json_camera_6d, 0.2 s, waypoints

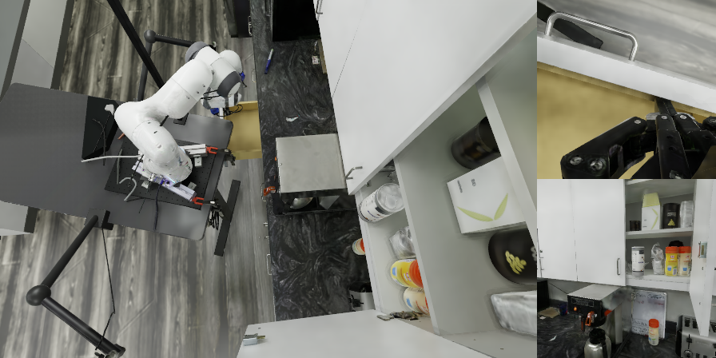R -260 -394 1688, -13 36 92, -36 -89 30, 0. Camera 1421, 0 -31 -95
{"arm": {"position": [-0.260, -0.394, 1.688], "rotation": [-0.924, 0.290, -0.249, -0.358, -0.886, 0.296], "gripper": 0.000}}

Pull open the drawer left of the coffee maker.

{"arm": {"position": [-0.286, -0.390, 1.684], "rotation": [-0.912, 0.280, -0.301, -0.366, -0.886, 0.285], "gripper": 0.000}}
